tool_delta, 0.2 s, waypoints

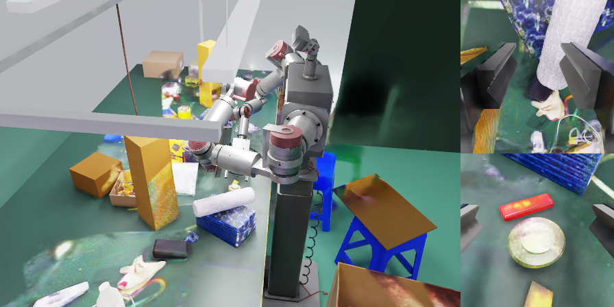R 27 1071 1346, -14 58 -80, -99 -12 8, 82. L -63 889 1171, -17 96 -22, 57 -8 -81, 36. Camera 1151, 0 56 83, 100 0 0

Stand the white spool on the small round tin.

R495509492499499501501 L500500500500500500501
